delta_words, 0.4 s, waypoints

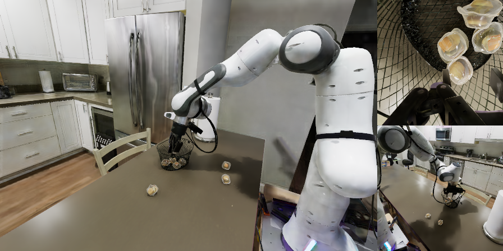R -61 411 716, -24 96 -11, 34 -3 -94, 49. Camera 483, 2 33 94, 100 -7 0

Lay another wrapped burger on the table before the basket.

R left 13 down 10 near 2 tipaway 1 tipleft 1 close 1
